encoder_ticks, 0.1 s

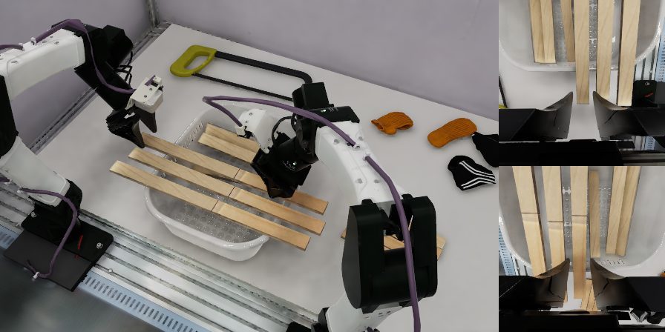R joints 36 83 68 -51 -26 -50, 227 -79 155, 2 58 -81, 100 1 4, 38. L joints 1 75 61 -72 42 91, 224 222 155, 6 -66 -75, -100 -1 -7, 42. Camera -300 -279 904, 56 28 -78, 44 -90 0
2454,2991,2822,1464,1754,1476,38,2057,2905,2744,1226,2525,3080,42

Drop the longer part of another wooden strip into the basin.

2456,3004,2818,1465,1757,1477,37,2056,2936,2742,1227,2527,3086,43
